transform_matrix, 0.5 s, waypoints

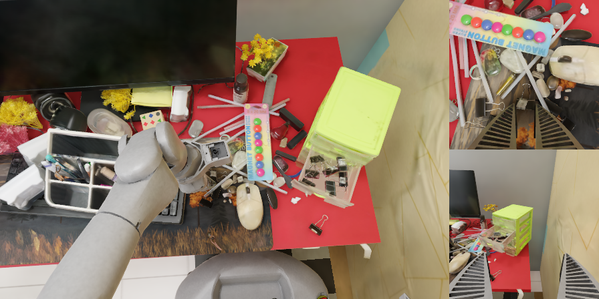R 352 -267 250, 93 -2 -38, -1 -100 2, 119. L 642 112 18, 10 -22 -97, -98 -21 -5, 29. Camera 429 84 841, 32 -2 -95, -7 -100 0
right matrix: 0.379 -0.011 0.925 0.352 0.011 -1.000 -0.016 -0.267 0.925 0.017 -0.378 0.250; gripper: 0.119
left matrix: 0.192 -0.977 0.096 0.642 -0.952 -0.209 -0.223 0.112 0.238 -0.049 -0.970 0.018; gripper: 0.029

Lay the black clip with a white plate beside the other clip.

left matrix: 0.190 -0.977 0.100 0.648 -0.952 -0.208 -0.225 0.114 0.240 -0.052 -0.969 0.061; gripper: 0.025
